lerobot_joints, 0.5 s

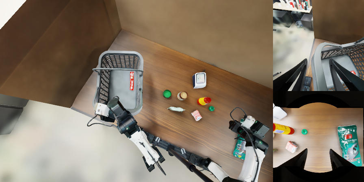R joints -9 81 69 -54 -3 -5, 329 -297 190, 41 -2 -91, -6 -100 0, 62. L joints 60 64 85 -67 -30 -29, 61 522 366, -12 77 -63, 98 17 3, 56. Camera 92 328 1199, 17 7 -98, 41 -91 0
{"right_j1.pos": -9.4, "right_j2.pos": 81.1, "right_j3.pos": 68.8, "right_j4.pos": -53.7, "right_j5.pos": -2.6, "right_j6.pos": -4.9, "right_grip.pos": 60, "left_j1.pos": 59.7, "left_j2.pos": 64.1, "left_j3.pos": 84.7, "left_j4.pos": -67.0, "left_j5.pos": -29.7, "left_j6.pos": -29.4, "left_grip.pos": 54}

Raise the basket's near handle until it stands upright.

{"right_j1.pos": -9.4, "right_j2.pos": 81.1, "right_j3.pos": 68.8, "right_j4.pos": -53.7, "right_j5.pos": -2.6, "right_j6.pos": -4.9, "right_grip.pos": 60, "left_j1.pos": 72.3, "left_j2.pos": 57.9, "left_j3.pos": 76.6, "left_j4.pos": -58.0, "left_j5.pos": -0.1, "left_j6.pos": -31.5, "left_grip.pos": 54}
